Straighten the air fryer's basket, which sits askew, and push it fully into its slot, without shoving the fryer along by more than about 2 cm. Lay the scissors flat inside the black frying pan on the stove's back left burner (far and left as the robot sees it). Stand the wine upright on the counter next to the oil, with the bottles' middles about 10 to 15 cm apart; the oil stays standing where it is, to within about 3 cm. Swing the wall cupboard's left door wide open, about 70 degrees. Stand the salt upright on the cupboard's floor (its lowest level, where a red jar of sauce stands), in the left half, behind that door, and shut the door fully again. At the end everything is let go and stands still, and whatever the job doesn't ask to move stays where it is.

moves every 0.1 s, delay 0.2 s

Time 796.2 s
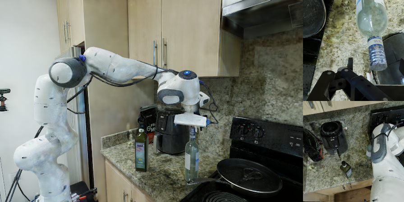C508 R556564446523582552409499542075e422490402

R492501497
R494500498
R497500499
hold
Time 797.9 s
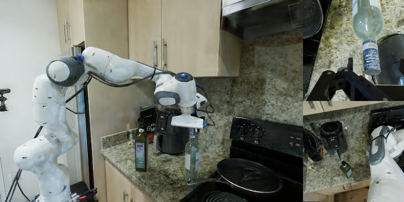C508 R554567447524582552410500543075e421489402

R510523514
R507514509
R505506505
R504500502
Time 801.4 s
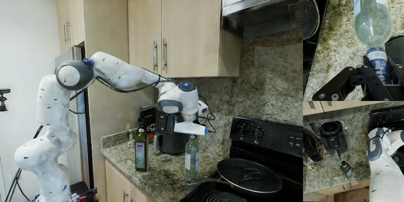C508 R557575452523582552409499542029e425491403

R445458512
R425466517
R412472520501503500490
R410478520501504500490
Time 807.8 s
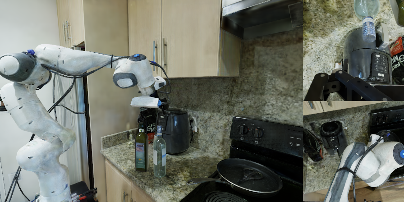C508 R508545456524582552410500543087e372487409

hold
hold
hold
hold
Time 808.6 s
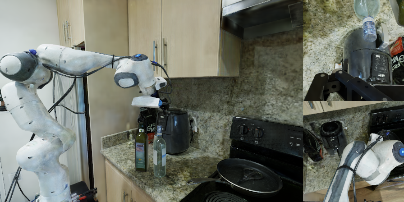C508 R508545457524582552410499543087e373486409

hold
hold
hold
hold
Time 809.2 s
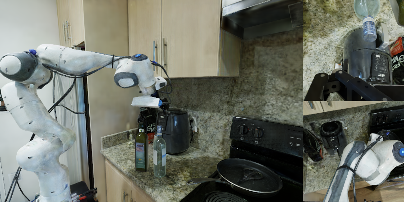C508 R508545457524582552410500543087e373487409

done
